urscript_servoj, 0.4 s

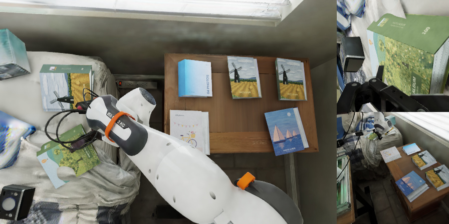R joints 31 67 9 -78 69 127 131, 447 573 26, -39 74 -54, 31 -45 -84, 85. Camera 427 323 876, 15 -9 -98, -5 -100 8
servoj([0.5477, 1.1763, 0.1593, -1.3570, 1.1956, 2.2139, 2.2873])
rq_move(7)

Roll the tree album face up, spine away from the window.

servoj([0.5399, 1.1490, 0.1578, -1.3832, 1.1950, 2.2083, 2.2873])
rq_move(133)
